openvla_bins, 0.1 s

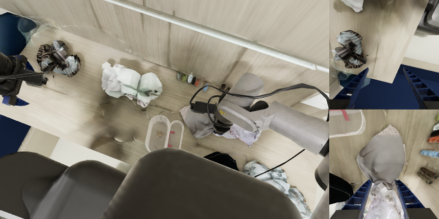R 202 47 853, 0 26 97, 26 -93 25, 62. L -474 -74 784, 0 26 96, -9 96 -26, 101. Camera 906, 0 -26 -97

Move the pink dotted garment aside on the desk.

128 129 128 128 128 128 64 128 128 128 128 128 128 254
